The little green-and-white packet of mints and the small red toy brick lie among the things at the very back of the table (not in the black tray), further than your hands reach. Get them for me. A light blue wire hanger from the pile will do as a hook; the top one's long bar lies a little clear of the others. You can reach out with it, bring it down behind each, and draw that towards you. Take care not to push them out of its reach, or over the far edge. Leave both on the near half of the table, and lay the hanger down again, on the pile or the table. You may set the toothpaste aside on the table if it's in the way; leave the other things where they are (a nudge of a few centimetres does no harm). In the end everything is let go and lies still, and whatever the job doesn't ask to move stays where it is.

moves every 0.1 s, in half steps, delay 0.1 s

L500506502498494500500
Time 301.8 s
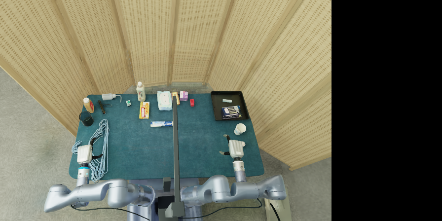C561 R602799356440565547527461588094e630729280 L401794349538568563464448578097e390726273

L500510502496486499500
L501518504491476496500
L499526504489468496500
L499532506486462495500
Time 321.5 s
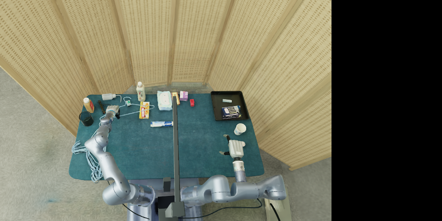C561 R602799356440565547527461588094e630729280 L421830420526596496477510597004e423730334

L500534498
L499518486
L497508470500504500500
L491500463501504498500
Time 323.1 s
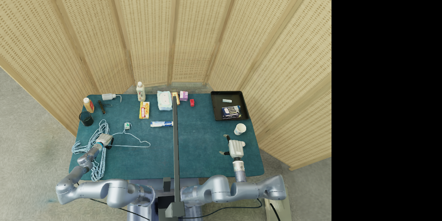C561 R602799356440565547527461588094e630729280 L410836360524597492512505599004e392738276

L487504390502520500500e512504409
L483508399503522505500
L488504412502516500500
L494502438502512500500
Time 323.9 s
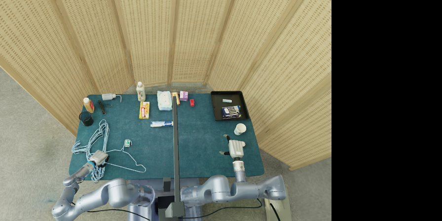C561 R602799356440565547527461588094e630729280 L407837336522597490529503596004e395739258

L501496520510500498500
L501498512515500494500
L500496510519500494500
L503498503511498495500
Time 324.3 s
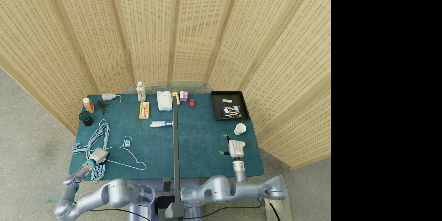C561 R602799356440565547527461588094e630729280 L406836339524597501529492595004e396743258

L502498501
hold
hold
hold
R486502511498500499460 L506494515
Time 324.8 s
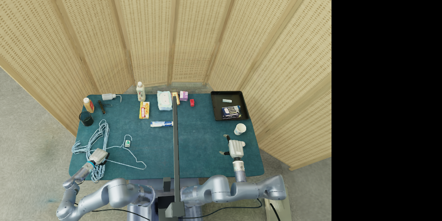C561 R602799356440565547527461588094e630729280 L406836339525597502528491595004e397744258

R472504521495498495460 L511488528
R446504539492498494460 L524478550
R431506549488498491474 L529472563
R407508561486496491487 L545468578
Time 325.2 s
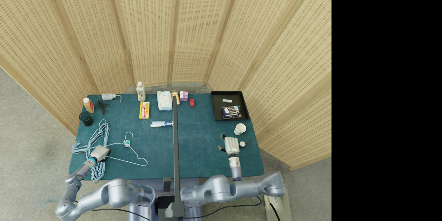C561 R594800363446572543524464590027e629731287 L411832348525597502528491596004e395743262

R398510567483496490500 L553468586498498500500
R391510569482494492500 L567472583498496500500
R388508567483494490500 L572478578497496503500
R387510563483496488500 L582484569496496501500
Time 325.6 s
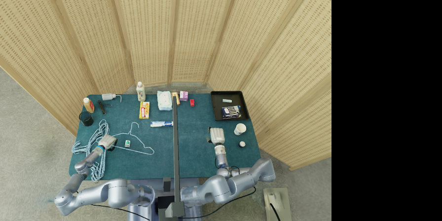C561 R575803377454583532517473595027e622735305 L424827364525597501526493596004e393741272

R385510560481496488500 L587484566496494501500
R386510555480496486500 L596492558496492499500
R388510555482496486500 L599494555496492499500
R383512544482496486500 L600494551494492499500
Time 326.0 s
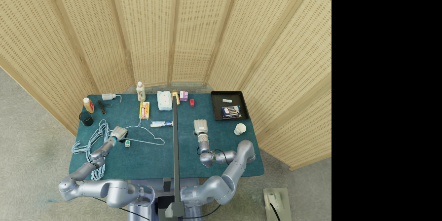C561 R553806388463591518511485598027e603738327 L442825377526597499520495598004e394742289

R381512536482496484500 L600494551494494501500e532502610
R376514523482496486500 L600494551494494501500e543498613
R377516516485498487500 L596494552497496503500
R378522504488498491500 L586496542496494499500
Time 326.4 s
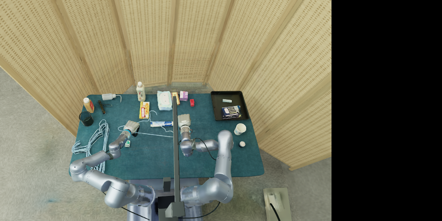C561 R529808394475597506508496600027e578738338 L462823388526597497515499599004e402744308

R376522498490498494500 L572496535496494501500
R391522490493498497500 L551496527
R404520485 L539496520500498500500
R435516486 L517500510e517492521
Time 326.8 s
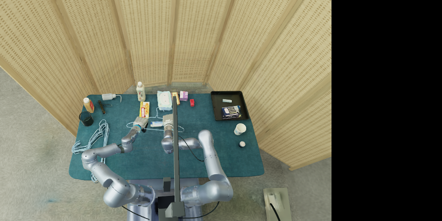C561 R507812393477597502507500600027e557740339 L474823393525597496512501599004e410746319

R452512489 L507500504e507488513
R479506497 L497500503
R491502498
hold
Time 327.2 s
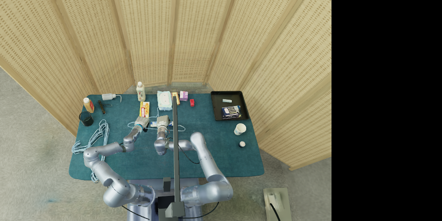C561 R501814392477597502507500600027e550742337 L475823394526597496512501599004e411745321

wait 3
R498512499
R496524499
R491532498
R492532500
